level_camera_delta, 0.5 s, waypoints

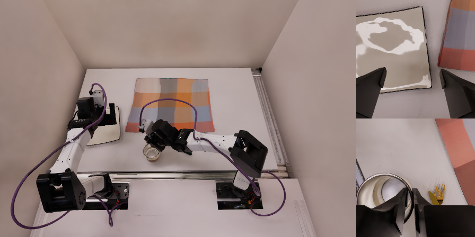R -126 863 367, -70 66 28, 38 1 93, 6. L -362 820 486, -4 69 73, 100 0 6, 82. Camera 966, 0 86 51, 100 1 0

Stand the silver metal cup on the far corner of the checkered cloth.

R494468504503500506494 L500500500500499501500
